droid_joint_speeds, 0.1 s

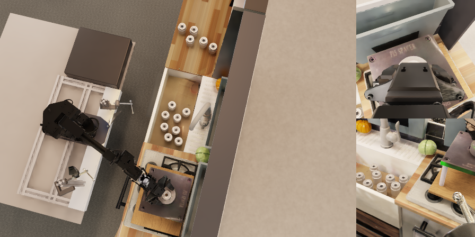R joints -23 3 18 -2 32 2, 360 -153 169, 56 -26 -78, -40 -91 1, 49. Camera 399 -114 1241, -5 20 -98, 97 24 0

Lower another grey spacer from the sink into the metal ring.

[0.01, 0.04, 0.00, -0.01, 0.01, 0.05, 0.00]
